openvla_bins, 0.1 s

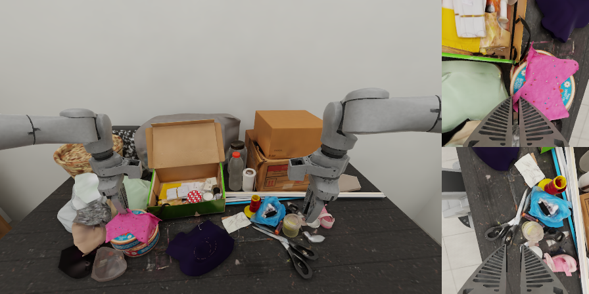R 282 220 578, -1 86 50, 18 -49 85, 28. L -359 234 666, 0 87 49, 23 48 -85, 10. Base. Camera 649, 1 -86 -50

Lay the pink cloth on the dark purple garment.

128 128 128 128 128 128 61 128 128 128 128 128 128 8 128 128 128
